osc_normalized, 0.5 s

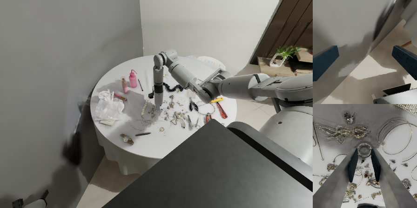R 523 -435 30, -1 0 -100, 80 -60 -1, 23. L 502 304 -61, 70 -15 -69, -20 -98 1, 94. Base. Head -38 47. Camera 47 -38 719, 53 -43 -73, -63 -78 0

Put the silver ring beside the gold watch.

[0.020, -0.001, 0.089, 0.000, -0.009, 0.004, 0.64, 0.000, 0.000, 0.000, 0.000, 0.000, 0.000, -1.00, 0.000, 0.000, 0.000, 0.000, 0.000]
